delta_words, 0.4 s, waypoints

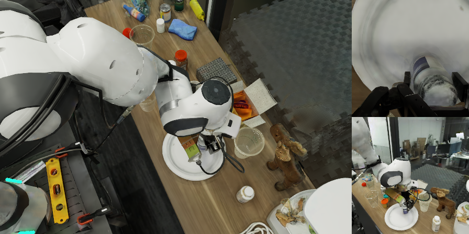R 95 903 325, 0 100 0, -43 0 90, 53. Camera 948, 0 91 42, 100 0 0

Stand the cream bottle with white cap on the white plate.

R right 3 up 64 near 4 tipaway 3 tipright 6 open 28
